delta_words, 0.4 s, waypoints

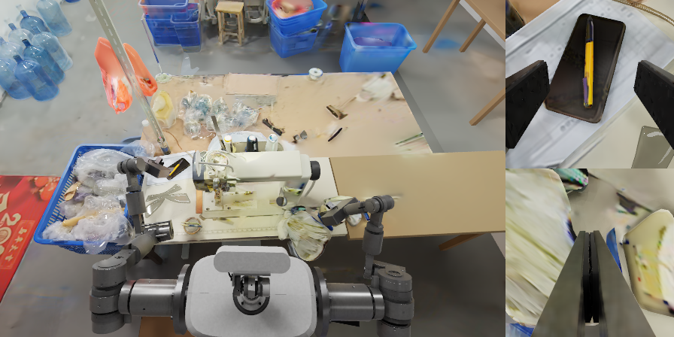R 359 1213 503, -36 90 25, 78 13 62, 0. L -459 1214 782, 29 80 53, 88 0 -48, 60. Camera 1316, 1 84 54, 100 -1 0

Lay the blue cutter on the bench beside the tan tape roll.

R right 0 tipaway 0 open 44 L right 3 up 1 away 1 tipaway 0 close 1
